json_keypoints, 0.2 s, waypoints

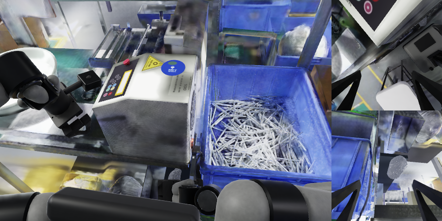R 252 -11 -43, 49 7 -87, -15 99 0, 90. L 273 253 256, 29 -2 -96, -64 -75 -18, 89. Camera -88 -96 745, 64 19 -75, 18 -98 -9
{"right": {"points": [192.8, -20.4, 61.4, 260.2, -65.7, -42.6, 243.6, 42.8, -42.6]}, "left": {"points": [238.6, 254.9, 371.4, 238.4, 212.0, 246.7, 307.8, 294.0, 266.2]}}

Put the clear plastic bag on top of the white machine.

{"right": {"points": [187.1, -5.3, 53.6, 262.3, -47.9, -46.0, 243.8, 60.2, -45.9]}, "left": {"points": [238.6, 254.9, 371.4, 238.4, 212.0, 246.7, 307.7, 293.9, 266.2]}}
